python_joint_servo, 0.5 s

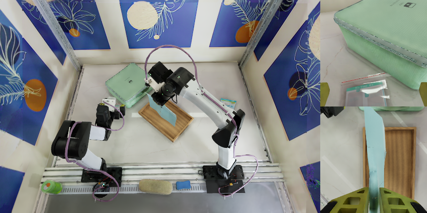R joints 48 109 121 -79 1 1, 294 8 264, 27 29 -92, 73 -68 0, 8. L joints -6 91 19 48 -3 4, 378 277 79, 91 -4 -41, -8 -99 -9, 93. Camera -152 -2 965, 50 1 -86, -2 -100 -2
right.servo_j([0.841, 1.906, 2.116, -1.373, 0.014, 0.014])
right.gripper.move(0.008)
left.servo_j([-0.097, 1.591, 0.326, 0.844, -0.053, 0.078])
left.gripper.move(0.093)

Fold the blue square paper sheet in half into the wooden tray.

right.servo_j([0.838, 1.911, 2.107, -1.367, 0.007, 0.008])
right.gripper.move(0.000)
